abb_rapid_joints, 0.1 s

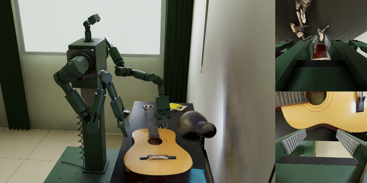R joints 123 -85 73 133 16 -145 -151, 323 -436 149, 31 1 -95, -1 -100 -1, 85. L joints -129 -127 111 -40 -20 56 -123, 539 -145 47, 15 -69 -71, 99 9 12, 22. Camera 522 -1773 891, -10 93 -34, 99 11 0
T_ROB_R: MoveAbsJ [123.1,-85.4,73.3,133.4,15.7,-145.4,-151.0], vmax, fine, tool0;
T_ROB_R: g_MoveTo 85.2;
T_ROB_L: MoveAbsJ [-128.9,-126.7,111.3,-39.8,-19.6,55.8,-122.7], vmax, fine, tool0;
T_ROB_L: g_MoveTo 22.2;

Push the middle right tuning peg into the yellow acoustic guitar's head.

T_ROB_L: MoveAbsJ [-129.3,-126.0,113.2,-39.1,-20.9,55.1,-123.4], vmax, fine, tool0;
T_ROB_L: g_MoveTo 21.1;
